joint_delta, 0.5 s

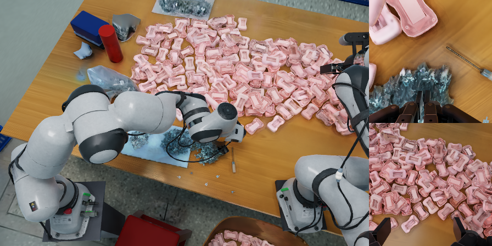R joints -5 -63 -6 -159 -1 123 -10, 348 -530 407, 47 1 -88, 1 -100 0, 90. L joints -66 37 -5 -103 6 139 -16, 214 -138 39, 1 1 -100, -85 -52 -1, 7. Camera -227 12 1225, 43 -1 -90, -3 -100 0

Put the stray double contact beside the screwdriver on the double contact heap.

L505505494510498496517493
